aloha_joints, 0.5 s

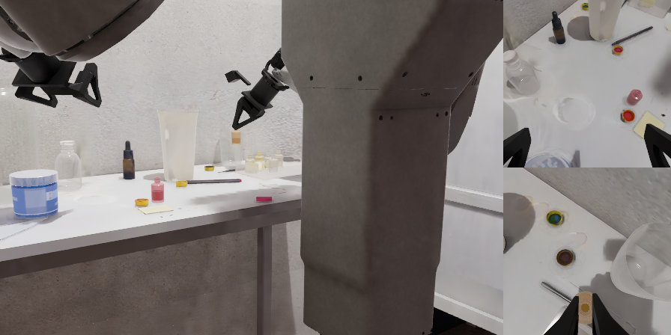R joints 2 6 2 109 52 -50 64, 558 -85 122, 53 39 -75, 60 -80 1, 10. L joints -41 41 31 -121 17 24 59, 360 380 202, 49 -62 -62, -79 -62 0, 89. Camera -575 623 245, 82 -55 -18, -55 -83 0
[-0.712, 0.713, 0.539, -2.119, 0.296, 0.421, 1.038, 0.99, 0.026, 0.104, 0.040, 1.896, 0.911, -0.879, 1.109, 0.11]

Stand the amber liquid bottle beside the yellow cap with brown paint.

[-0.712, 0.713, 0.539, -2.119, 0.296, 0.421, 1.038, 0.99, 0.019, 0.139, 0.064, 1.851, 0.878, -0.881, 1.035, 0.00]
